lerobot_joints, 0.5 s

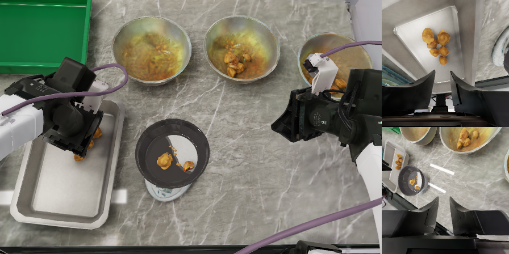R joints -9 71 55 -41 -34 -14, 292 -260 161, 54 49 -69, 39 -87 -32, 29. L joints -26 95 65 -50 0 -2, 263 178 68, 15 -7 -99, -40 -92 1, 39. Camera 3 -10 848, 37 -8 -93, -2 -100 8
{"right_j1.pos": -8.7, "right_j2.pos": 71.3, "right_j3.pos": 55.4, "right_j4.pos": -40.8, "right_j5.pos": -34.2, "right_j6.pos": -14.2, "right_grip.pos": 36, "left_j1.pos": -26.3, "left_j2.pos": 94.7, "left_j3.pos": 64.9, "left_j4.pos": -50.5, "left_j5.pos": -0.1, "left_j6.pos": -2.3, "left_grip.pos": 48}

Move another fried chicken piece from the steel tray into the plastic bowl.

{"right_j1.pos": -8.7, "right_j2.pos": 71.3, "right_j3.pos": 55.4, "right_j4.pos": -40.8, "right_j5.pos": -34.2, "right_j6.pos": -14.2, "right_grip.pos": 37, "left_j1.pos": -26.2, "left_j2.pos": 98.4, "left_j3.pos": 59.3, "left_j4.pos": -41.0, "left_j5.pos": -1.0, "left_j6.pos": -6.2, "left_grip.pos": 49}
